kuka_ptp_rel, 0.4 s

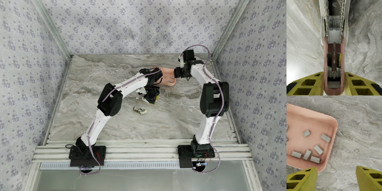R joints 5 110 86 -38 -1 0, 471 -260 118, 47 5 -88, 10 -99 0, 49. L joints -46 140 122 -66 19 -107, 311 -86 52, -16 -30 -94, 88 -48 0, 21. Camera -172 -6 948, 50 0 -86, -1 -100 0

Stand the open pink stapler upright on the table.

R: PTP_REL {A1 0.04, A2 0.20, A3 0.22, A4 -0.07, A5 0.10, A6 -0.23}
R: GRIP(44.1)
L: PTP_REL {A1 -0.04, A2 0.51, A3 0.15, A4 -0.30, A5 0.03, A6 -0.32}
L: GRIP(16.2)
